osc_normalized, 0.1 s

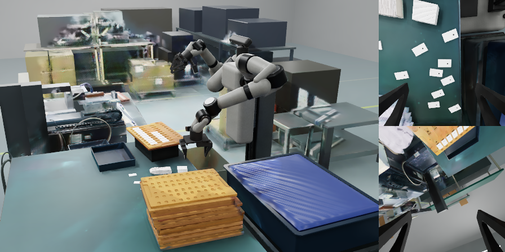R 278 -253 404, 76 3 -65, 31 86 40, 89. L 350 287 130, -2 -15 -99, -100 9 1, 89. Camera 923 1758 846, -33 -88 -34, -94 35 0

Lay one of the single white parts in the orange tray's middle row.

[0.000, 0.000, 0.000, 0.000, 0.000, 0.000, -0.97, -0.001, 0.007, -0.044, 0.002, -0.001, 0.005, -0.03]
